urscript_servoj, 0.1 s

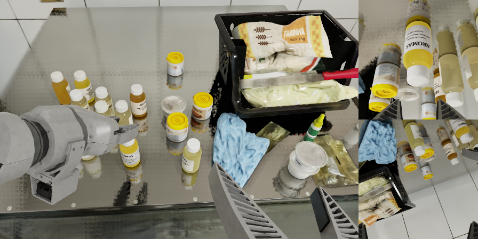R joints -128 -59 115 -166 -9 21 70, 363 -264 296, 92 1 -39, 11 95 30, 119. L joints -66 26 130 -121 31 -2 -37, 590 -72 136, 66 -33 -67, 45 89 0, 41. Camera 246 -148 547, 65 -7 -75, -7 -100 4
servoj([-2.2364, -1.0353, 2.0061, -2.8976, -0.1529, 0.3645, 1.2175]) # right
rq_move(3) # right
servoj([-1.1454, 0.4584, 2.2694, -2.1083, 0.5396, -0.0383, -0.6487]) # left
rq_move(168) # left

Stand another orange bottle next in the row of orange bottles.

servoj([-1.1177, 0.4459, 2.2820, -2.1168, 0.5588, -0.0040, -0.6544]) # left
rq_move(165) # left
